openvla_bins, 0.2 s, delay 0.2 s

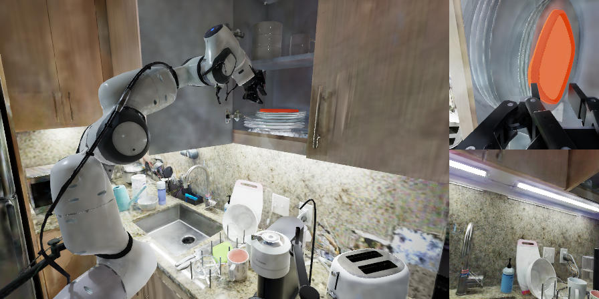R 154 -216 956, 55 44 71, 42 -88 23, 38. Camera 800, 0 -98 -22

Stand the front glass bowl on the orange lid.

125 126 124 129 128 129 111
